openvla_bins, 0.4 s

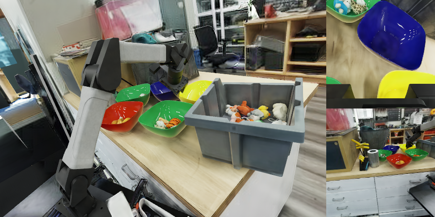R 77 -68 816, -2 31 95, 66 -71 24, 27. Camera 437, -22 -86 -46

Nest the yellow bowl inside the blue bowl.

139 134 125 128 128 128 94
